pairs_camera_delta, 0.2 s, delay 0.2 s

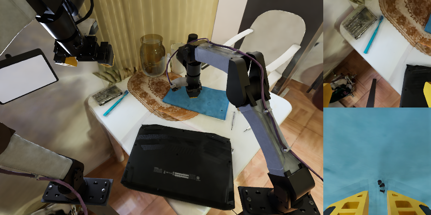R 145 -62 809, 9 63 77, -6 -77 63, 14. L -212 -135 509, 3 27 96, 100 2 -4, 93. Camera 592, -3 -67 -74

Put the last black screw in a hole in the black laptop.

R: position x=-10 y=-1 z=+2 rotation rx=-0.2 ry=-3.0 rz=+1.8 grip=+1 | L: position x=+0 y=+0 z=+0 grip=+1
